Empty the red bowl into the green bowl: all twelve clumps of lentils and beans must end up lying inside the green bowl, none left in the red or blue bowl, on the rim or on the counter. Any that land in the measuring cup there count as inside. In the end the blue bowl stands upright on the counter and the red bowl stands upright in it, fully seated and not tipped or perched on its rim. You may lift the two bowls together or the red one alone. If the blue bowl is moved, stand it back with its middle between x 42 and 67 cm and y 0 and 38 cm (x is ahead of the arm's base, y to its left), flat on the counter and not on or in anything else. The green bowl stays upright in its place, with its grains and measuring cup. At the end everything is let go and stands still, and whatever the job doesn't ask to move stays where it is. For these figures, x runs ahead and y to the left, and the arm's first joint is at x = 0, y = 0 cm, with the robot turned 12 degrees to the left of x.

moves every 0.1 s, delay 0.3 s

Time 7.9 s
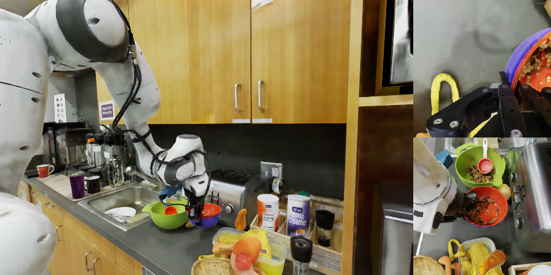C505 R492594435507597525527474593007e441457346

R501502502
R501502502
R501502502
R501502502
R501502502
R501502502
R501501503
R501500503
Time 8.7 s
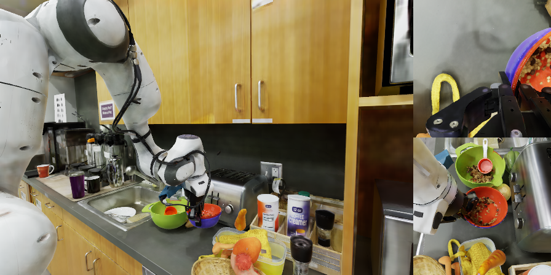C505 R492594435507597525527474593007e441457347

R501499503
R501499502
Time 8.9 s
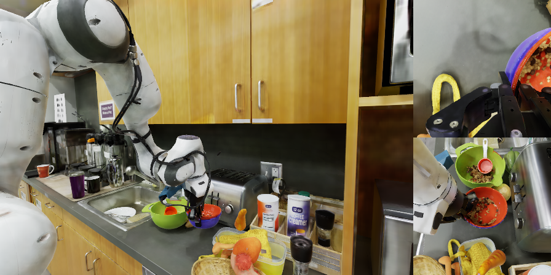C505 R492595435507597524527475593007e441457347

hold
hold
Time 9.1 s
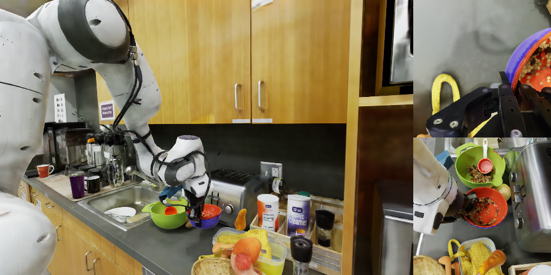C505 R492594435507597524527475593007e442457347

hold
hold
